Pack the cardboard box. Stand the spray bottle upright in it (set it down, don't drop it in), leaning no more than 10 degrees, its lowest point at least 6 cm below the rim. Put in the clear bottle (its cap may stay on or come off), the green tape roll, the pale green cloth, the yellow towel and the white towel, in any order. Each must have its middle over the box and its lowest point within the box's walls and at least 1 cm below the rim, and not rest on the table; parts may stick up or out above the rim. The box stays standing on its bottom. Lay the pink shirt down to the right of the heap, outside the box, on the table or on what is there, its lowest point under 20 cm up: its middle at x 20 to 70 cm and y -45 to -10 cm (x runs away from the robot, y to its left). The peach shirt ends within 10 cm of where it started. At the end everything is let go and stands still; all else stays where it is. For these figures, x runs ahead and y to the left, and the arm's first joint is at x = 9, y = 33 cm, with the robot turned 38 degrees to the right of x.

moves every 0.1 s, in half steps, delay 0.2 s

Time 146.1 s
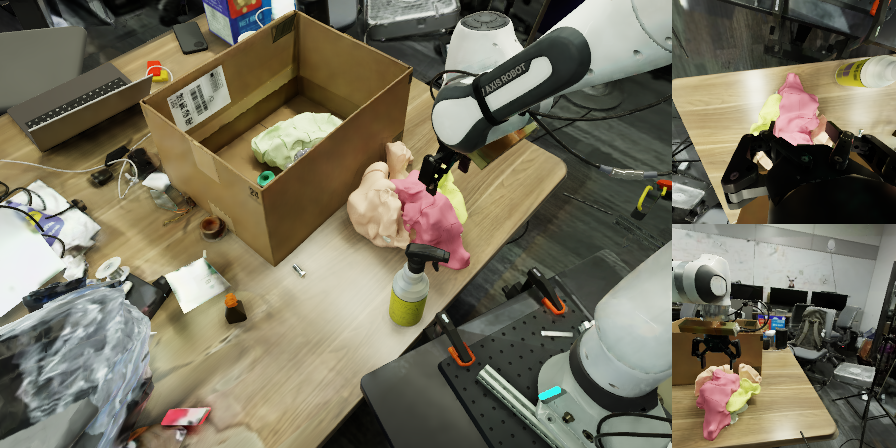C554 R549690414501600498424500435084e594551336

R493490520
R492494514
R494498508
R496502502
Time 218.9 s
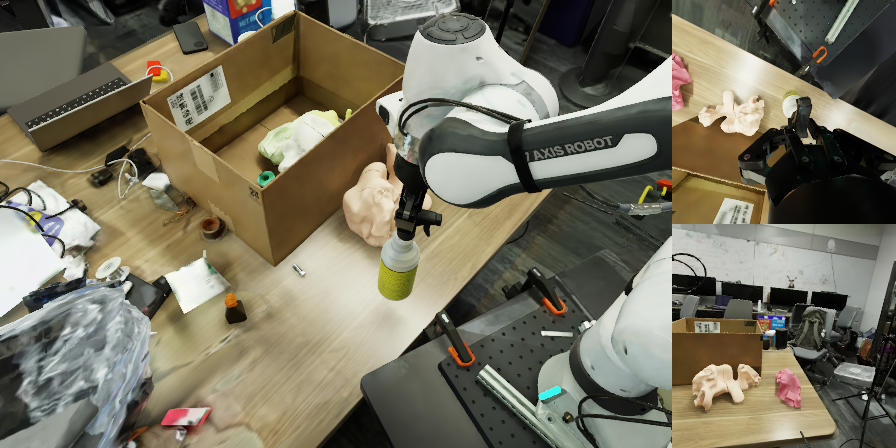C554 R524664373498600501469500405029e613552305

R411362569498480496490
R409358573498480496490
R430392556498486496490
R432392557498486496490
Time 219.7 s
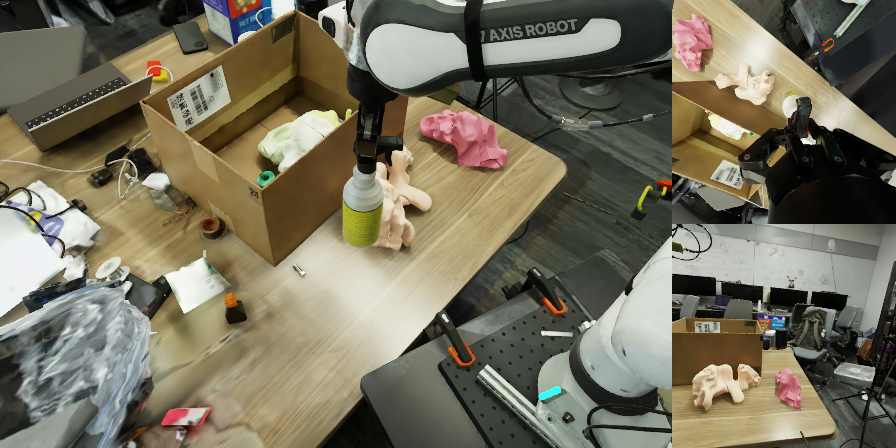C554 R505635386498600500488500401029e602550317

R432392557498486496490
R426394563499484494490
R413384570501480496490
R405394575501482498490
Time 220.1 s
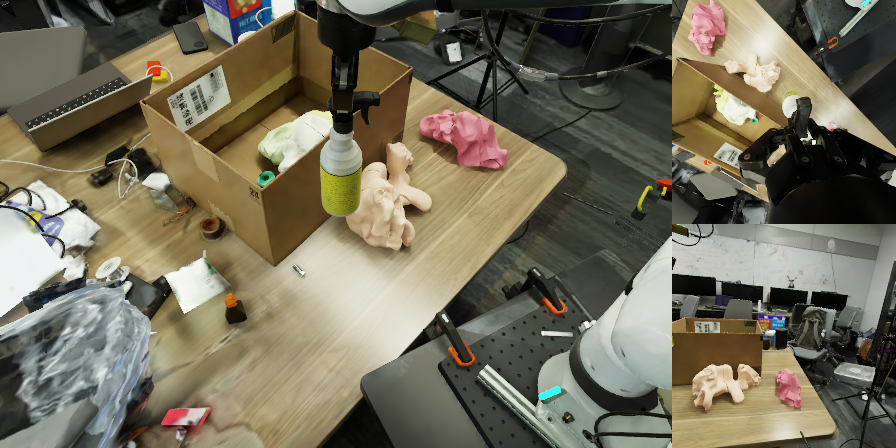C554 R496622393498600500497500400029e594550324

R403410573503482500490
R405426567504484501490
R406442566506486502490
R405450565508486503490
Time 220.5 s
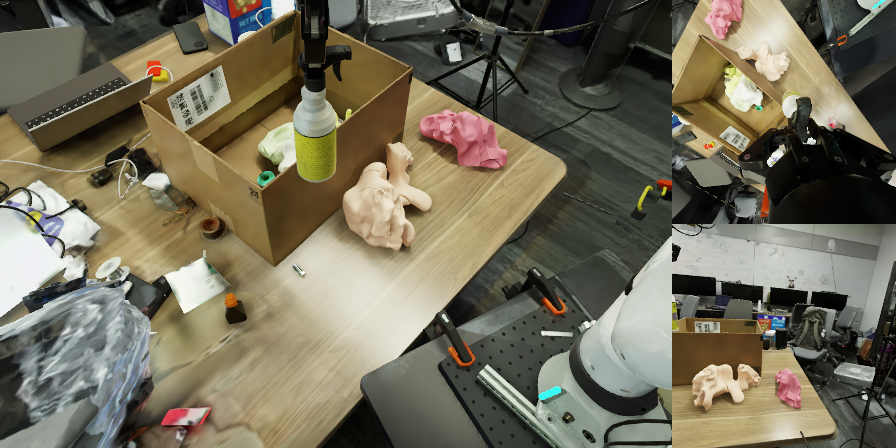C554 R486612402497600501505501400029e586552332

R409456563508486503490
R406464563508486506490
R406468563508486506490
R406472563508486506490
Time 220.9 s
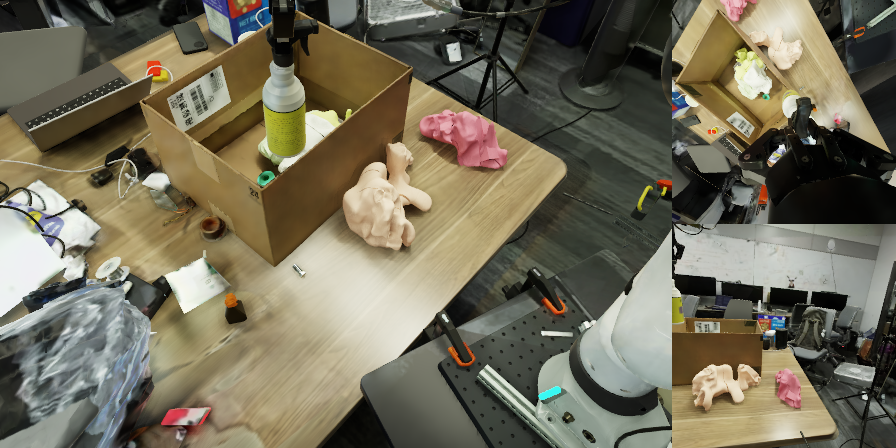C554 R473609412493600504514505401029e576556342

R406488563508486506490
R407502561508486506490
R410512556509486504490
R418528549509486504490
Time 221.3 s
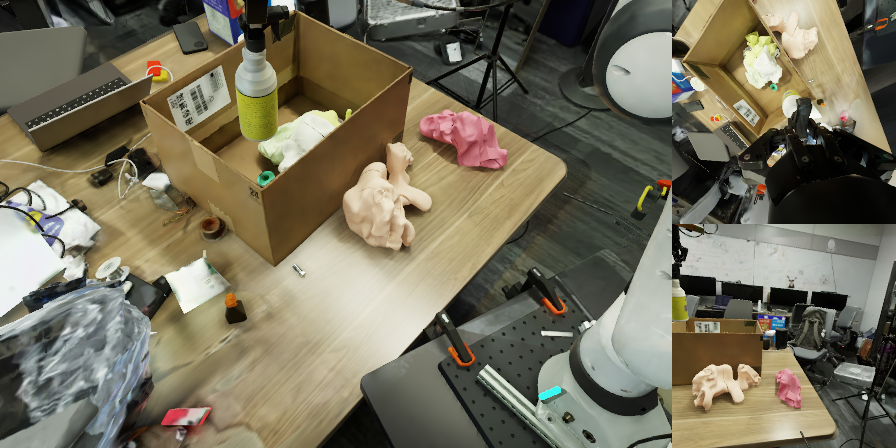C554 R462610420489599506522508403029e567562349

R425542543508486503490
R433550538506486502490
R446556530506490499490
R453562525504492498490
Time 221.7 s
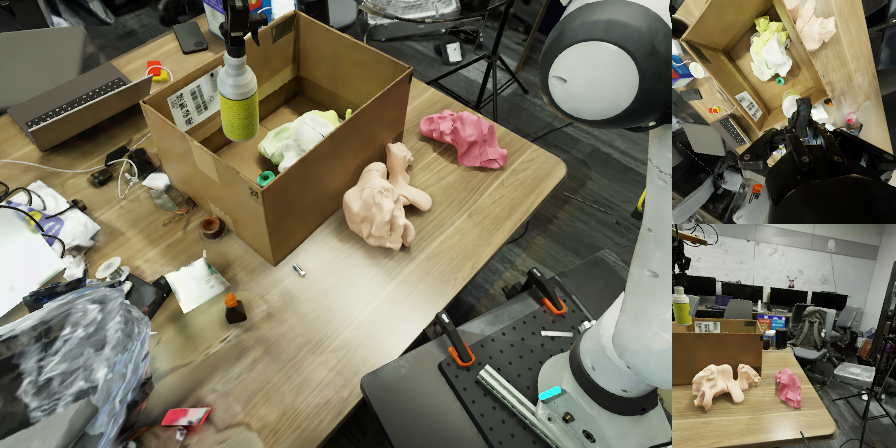C554 R454618426488599506528510405029e561568355

R459562520503494495490
R466564513502496494490
R471564509500498493490
R474560506500500493490
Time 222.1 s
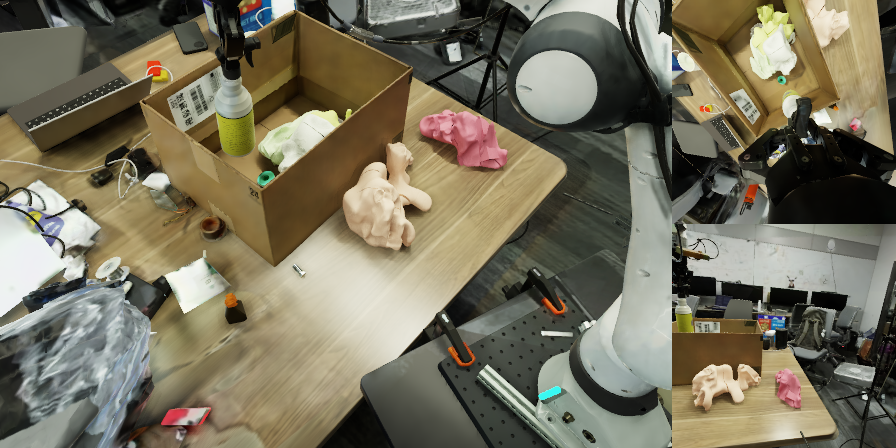C554 R450633429490599505533507406029e556574359

R477538505
R479528505502500494490
R480518503
R482514504502502497490
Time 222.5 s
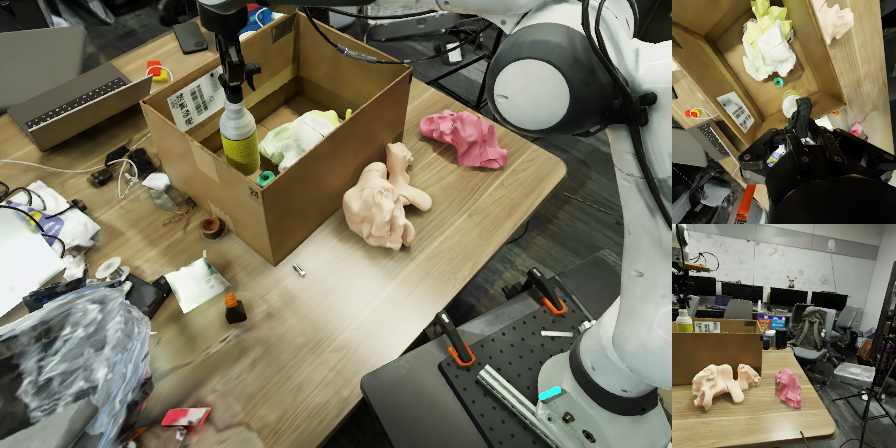C554 R449645430494600502534504406029e553578361

R482510504502502497490
R482506504
R482498504
R481496506504502498490
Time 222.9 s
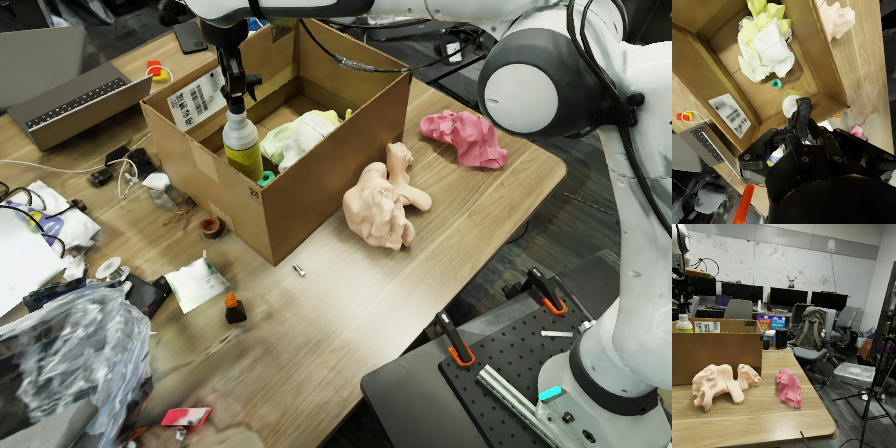C554 R449650429496600500534502406029e552580362

R482494504
R482496504
R482498504505502496490
R482494504
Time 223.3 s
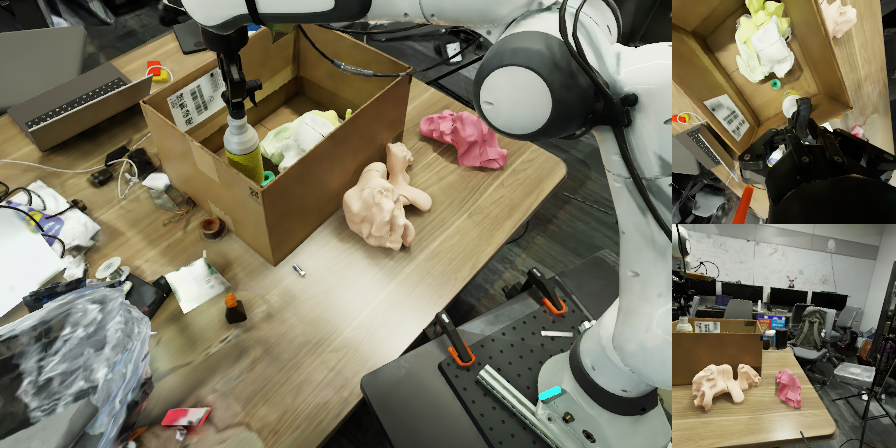C554 R449653430497600499534500406029e551581363

R482488504
R482484504
R484480506
R484478506
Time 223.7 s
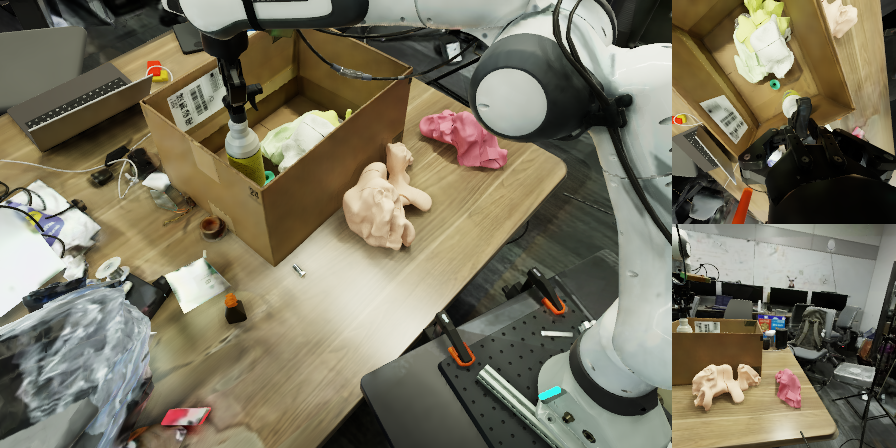C554 R449655430497600499535500406029e550582363

R486480502
R492482501
R496488502
R502494504
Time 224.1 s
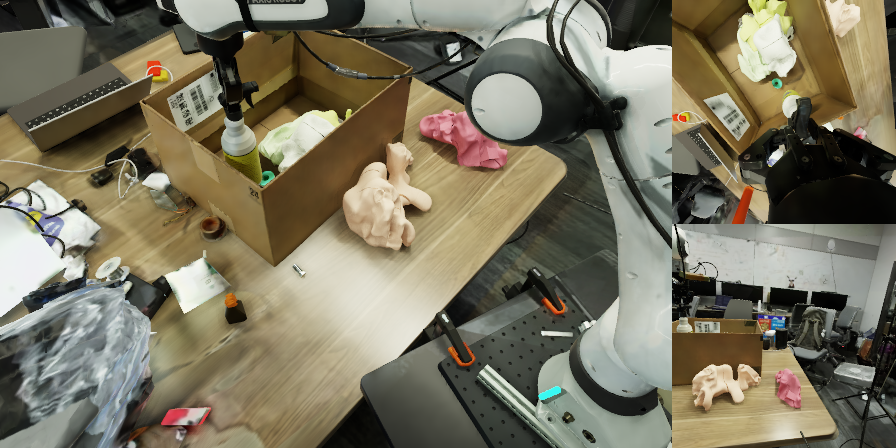C554 R447653430497600501535502406029e549583363

R504498505
R503502502
hold
hold
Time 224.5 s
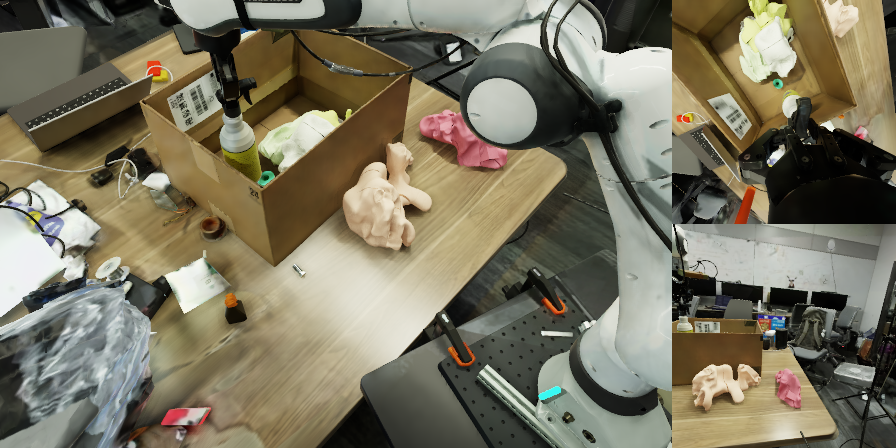C554 R447652430498600502534502406029e548583363

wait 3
R501528498
R503558500
R503582500
R503600502
